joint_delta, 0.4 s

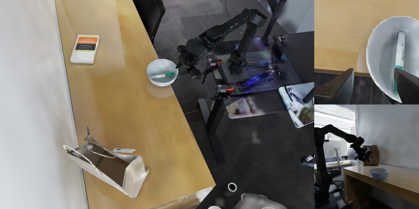R joints 19 86 71 -40 14 -1, 382 91 155, 61 -3 -79, 21 -96 20, 40. Camera 635 843 1075, -10 -53 -84, -98 18 0

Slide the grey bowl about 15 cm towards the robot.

done
